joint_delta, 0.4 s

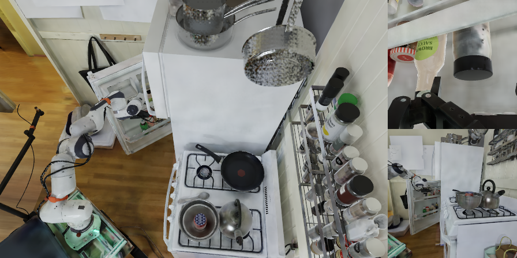R joints 44 53 -32 -74 88 147 -82, 812 367 14, 52 55 -65, -73 68 0, 87. Camera 163 -715 1517, 41 34 -85, 65 -76 0

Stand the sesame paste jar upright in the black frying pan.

R476508551495659526332501
